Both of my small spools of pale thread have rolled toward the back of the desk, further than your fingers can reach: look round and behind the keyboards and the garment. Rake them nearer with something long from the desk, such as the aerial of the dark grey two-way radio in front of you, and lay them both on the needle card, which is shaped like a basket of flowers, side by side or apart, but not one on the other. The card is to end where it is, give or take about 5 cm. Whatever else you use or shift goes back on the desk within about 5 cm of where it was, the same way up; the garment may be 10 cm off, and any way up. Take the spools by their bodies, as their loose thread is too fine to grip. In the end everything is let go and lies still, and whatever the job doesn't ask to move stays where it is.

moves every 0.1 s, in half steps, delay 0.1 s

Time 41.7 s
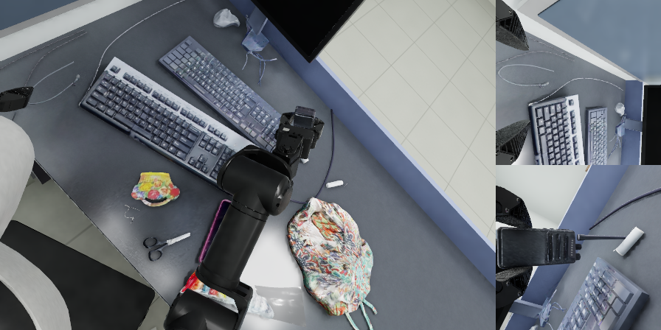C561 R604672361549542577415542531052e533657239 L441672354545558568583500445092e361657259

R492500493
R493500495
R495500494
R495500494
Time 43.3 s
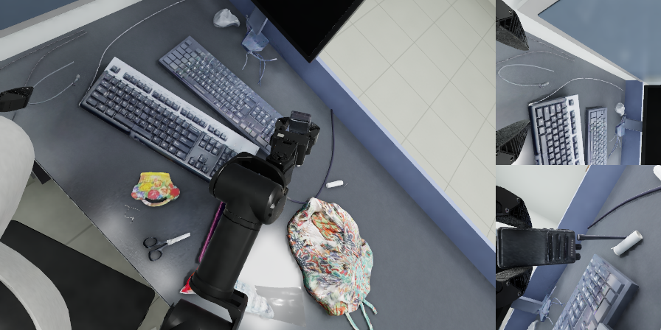C561 R601672357549542577415542531052e531659235 L441672354545558568583500445092e361657259

hold
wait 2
R504500494
R508500489
R513500485
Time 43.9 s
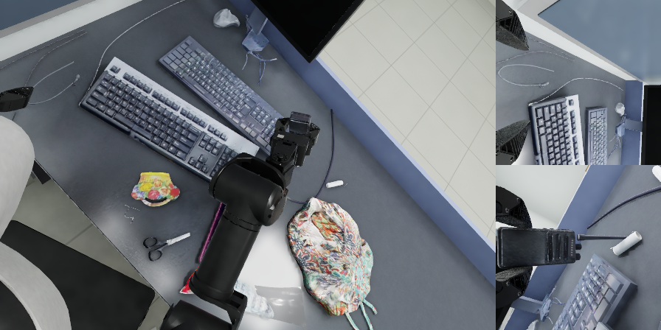C561 R601672356549542577415542531052e531659235 L441672354545558568583500445092e361657259

R512498488
R503500492
R493500495
R488500495
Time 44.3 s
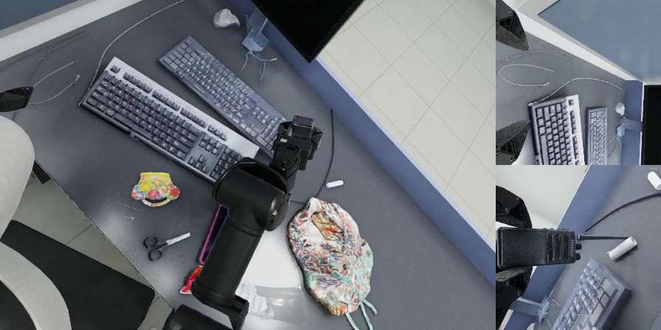C561 R602672354549542577415542531052e532660233 L441672354545558568583500445092e361657259

R488500495
R489500496
R490502498
R490502498
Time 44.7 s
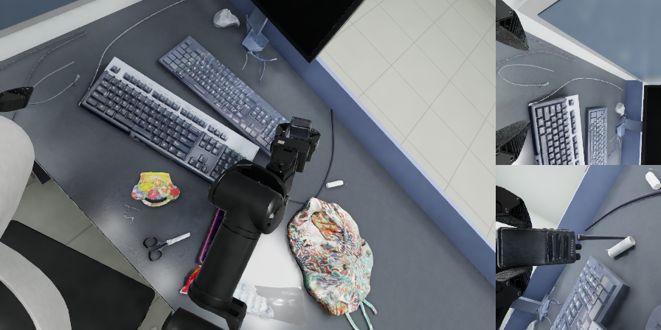C561 R600672352549542577415542531052e531660232 L441672354545558568583500445092e361657259

R490502498
R492500497
R492500497
R493500499
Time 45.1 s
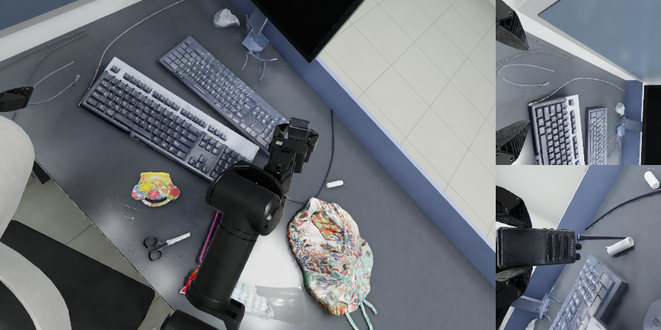C561 R599672352549542577415542531052e530661231 L441672354545558568583500445092e361657259

R491502500
R491502500
R492502497
R492500497
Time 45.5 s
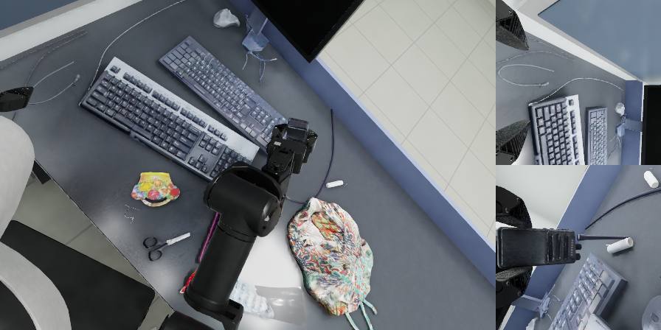C561 R598672351549542577415542531052e529661230 L441672354545558568583500445092e361657259

R493500499
R491500500
R492502497
R493502499
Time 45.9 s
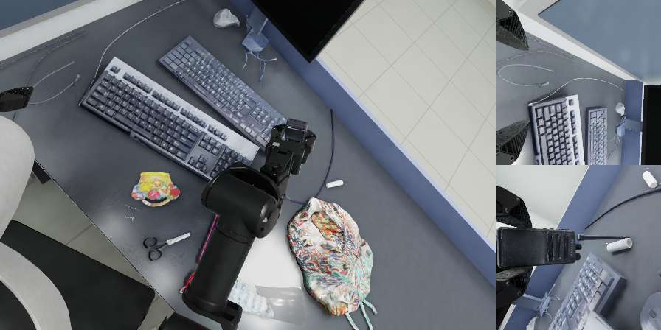C561 R597672351549542577415542531052e529661230 L441672354545558568583500445092e361657259

R496502500
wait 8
R503462496502500499490
R505424491505500497490
R503392487512500492490
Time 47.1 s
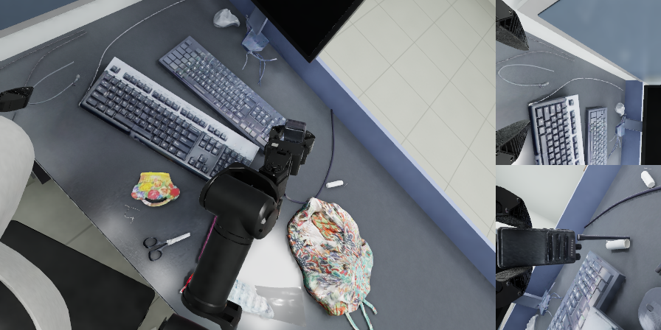C561 R596669350548542577415541531052e529661229 L441672354545558568583500445092e361657259

R498392483515500490490
R498436487510500493490
R503482492
R503504496
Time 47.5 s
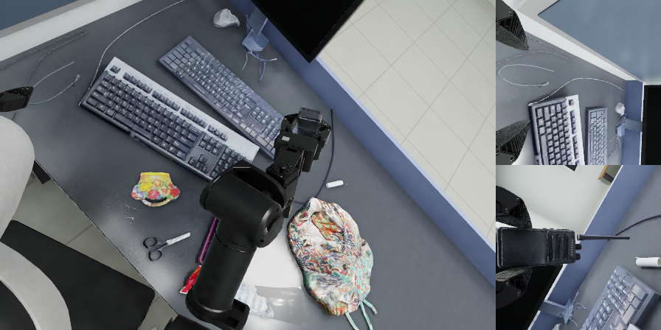C561 R596653348550533580417543534052e531661229 L441672354545558568583500445092e361657259

R504500498
R504500498
R504498498
R504498498
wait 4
R497498504e501500502
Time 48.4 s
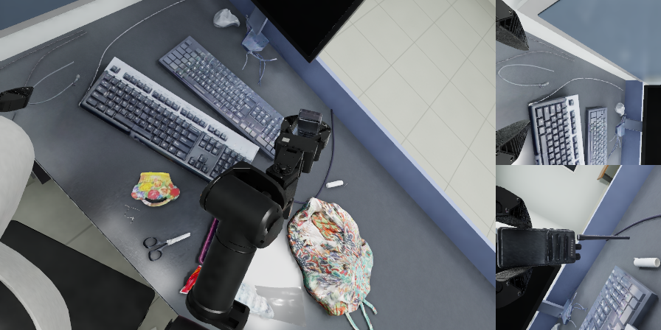C561 R596653347550534580417543534052e531661229 L441672354545558568583500445092e361657259

R486494513500494496490e498500501
R467486527501486488490e494502501
R445486538499480485490e491504500
R423488547497474481490e488504499
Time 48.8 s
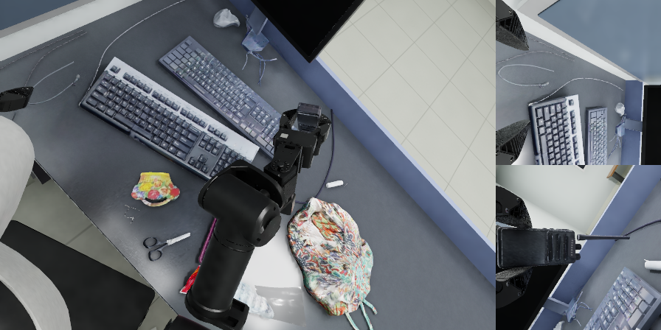C561 R592649351548530583418548530052e531661229 L441672354545558568583500445092e361657259

R400486556497466475490e486506498
R377492558494460470490e483506497
R354502556490456467490e481508498
R331512551486450462490e479508499
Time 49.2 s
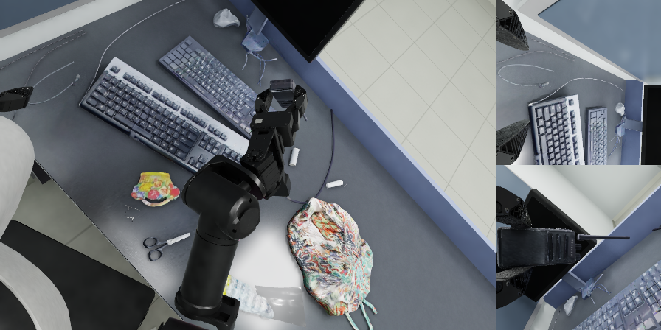C561 R572645361531524592425565509052e528662228 L441672354545558568583500445092e361657259

R313526541482446458490e479508497
R301546526478446455490e478508495
R292566508474444451490e475508494
R292584489472442447490e475508494
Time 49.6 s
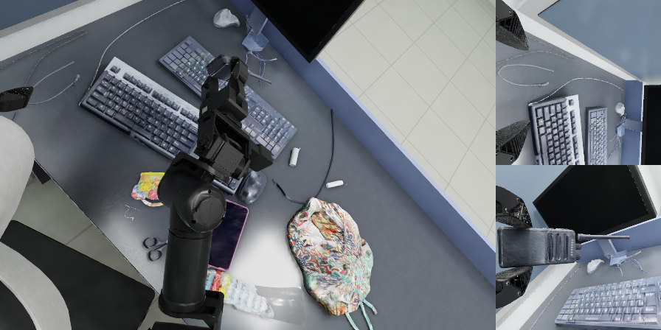C561 R534650368504531595454585474052e524663228 L441672354545558568583500445092e361657259

R303600467468444444490e474508493
R321616448466446441490e474508493
R340620433466448439490e474506493
R369622419465452437490e476506492
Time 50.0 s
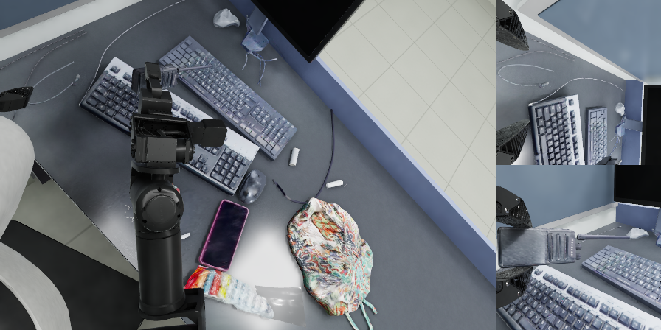C561 R497670361487555583509584446052e520664227 L441672354545558568583500445092e361657259

R395616413468456435490e476506492
R423606411471462436490e478506491
R445594411472466438490e478504491
R466576417477470440490e480504492
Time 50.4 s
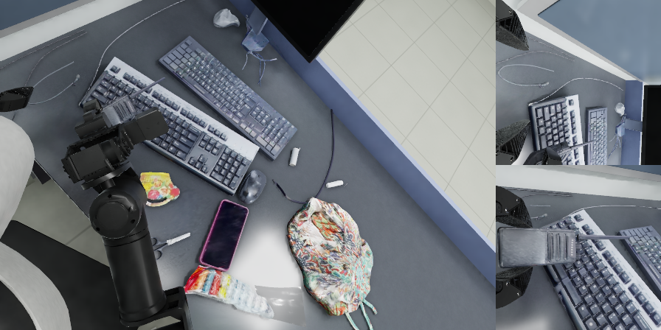C561 R480692343498576565560553440052e516665225 L441672354545558568583500445092e361657259

R482560427482476444490e482504491
R492546437483480451490e483504493
R497532448486482458490e484502495
R500520460490486467490e488502493
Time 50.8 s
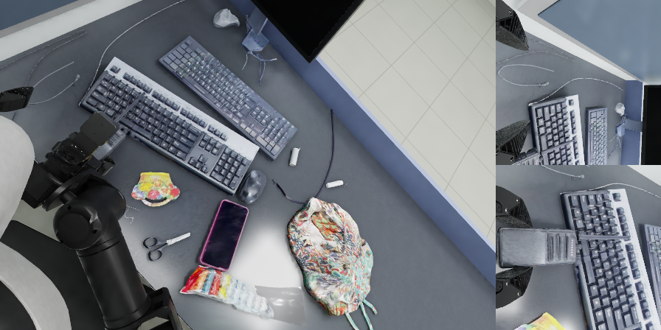C561 R479703330520581556584515448052e513666224 L441672354545558568583500445092e361657259

R499514471495492476490e490502494
R497506484498496487490e494502496
R493504490e496500497
R495504494
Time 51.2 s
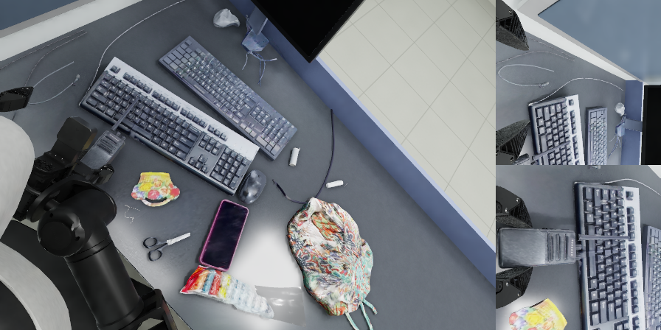C561 R480705325529578555588501452052e512666223 L441672354545558568583500445092e361657259

R496502495
R494502496
R495502498
R495502498
R496502497
R496502497
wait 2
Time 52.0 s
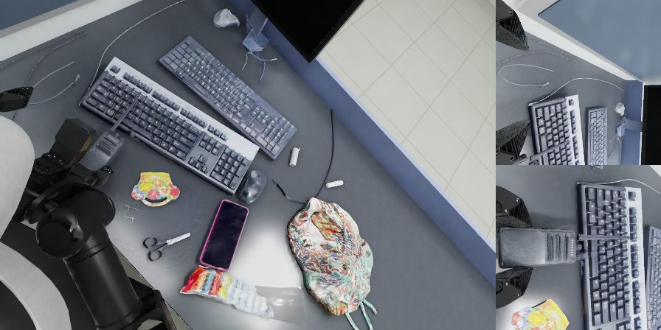C561 R479706324529579554588501452052e511666223 L441672354545558568583500445092e361657259

hold
R499516498e499500498
R497544495e498500487
R498556487e498502483
R500536487e499500489
R502510495
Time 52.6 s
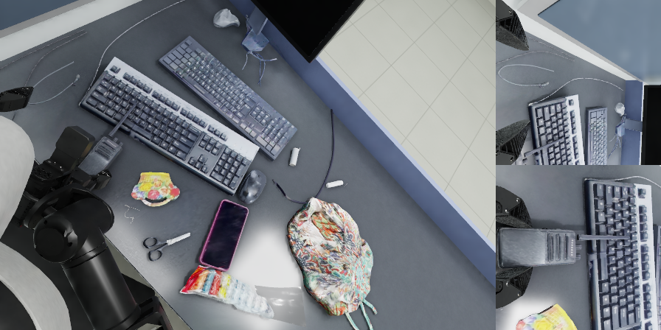C561 R479712324529579555588501452052e511666221 L441672354545558568583500445092e361657259

hold
hold
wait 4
R502502499497500499514
R500502500500500500514
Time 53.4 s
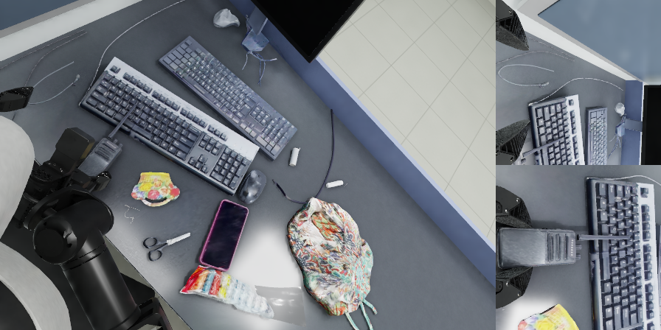C561 R479713323529579554588501452052e511666221 L441672354545558568583500445092e361657259

R503472505500500500512
R504442509500500500505
R503418521
R503418521
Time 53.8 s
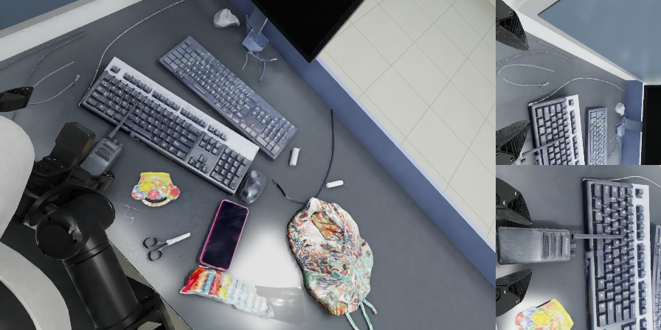C561 R480707324530579553588499452064e510666222 L441672354545558568583500445092e361657259

R500450513
R501484502503504505500
hold
hold
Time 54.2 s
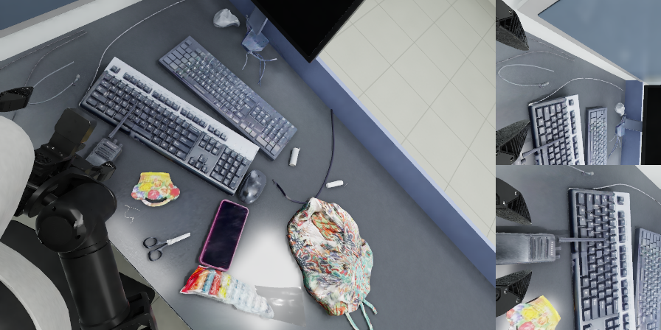C561 R480698326529579555588501452064e504667222 L441672354545558568583500445092e361657259

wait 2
R502498504e499500503
R508500512502500499500e500500504
R516500523505500497500e502500508
R528500535507502496500e505500511
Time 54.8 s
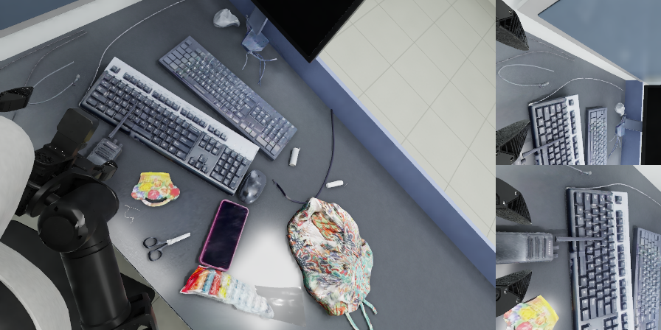C561 R481698327529578556588502452064e504667222 L441672354545558568583500445092e361657259

R539498543509502496500e509498513
R552498552510502493500e512498514
R562498559512502492500e512498516
R572496565513502491500e515498517
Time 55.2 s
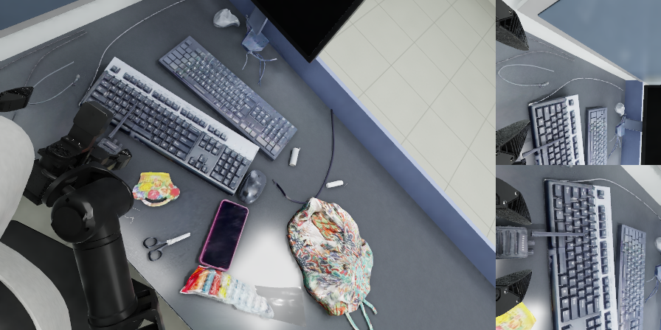C561 R489698336532573561587502452064e506667225 L441672354545558568583500445092e361657259

R580492568514500488500e519496520
R590490570514500487500e521496521
R599490570514498487500e522496523
R608488570514498487500e522494523
